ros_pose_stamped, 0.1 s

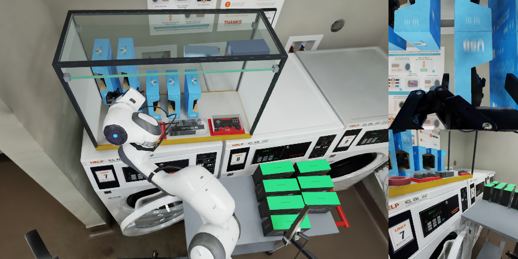R 721 174 299, 92 5 -39, -6 100 0, 74. Camera 4 -12 1028, 58 -8 -81, -5 -100 7
pose: {position: {x: 0.7210, y: 0.1737, z: 0.2992}, orientation: {x: -0.025, y: 0.834, z: 0.016, w: 0.551}}
gripper: {position: 0.0742}

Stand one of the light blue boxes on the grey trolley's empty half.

pose: {position: {x: 0.7237, y: 0.1736, z: 0.2958}, orientation: {x: -0.025, y: 0.834, z: 0.016, w: 0.551}}
gripper: {position: 0.0848}
